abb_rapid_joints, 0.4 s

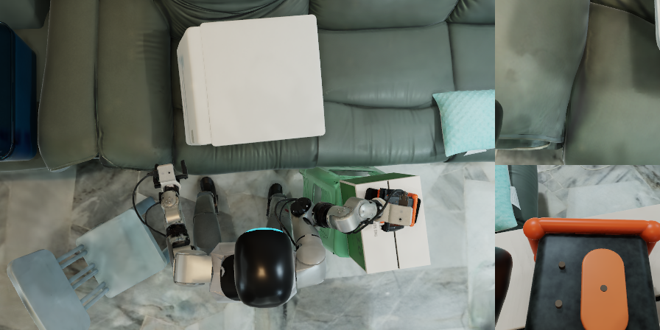R joints -49 -8 -61 -51 -14 87 -36, 121 -413 870, -7 -87 -48, -100 7 0, 78. L joints -6 8 14 26 -9 6 -6, 213 280 630, 71 18 -68, 19 -98 -7, 78. Camera 274 24 1900, -4 0 -100, 4 -100 0
T_ROB_R: MoveAbsJ [-49.1,-8.3,-60.7,-50.5,-14.3,87.5,-36.5], vmax, fine, tool0;
T_ROB_R: g_MoveTo 78.0;
T_ROB_L: MoveAbsJ [-5.9,7.7,14.0,26.2,-9.2,5.9,-6.4], vmax, fine, tool0;
T_ROB_L: g_MoveTo 78.0;

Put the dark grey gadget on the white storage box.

T_ROB_R: MoveAbsJ [-50.8,-13.9,-66.8,-43.1,-13.1,89.6,-33.4], vmax, fine, tool0;
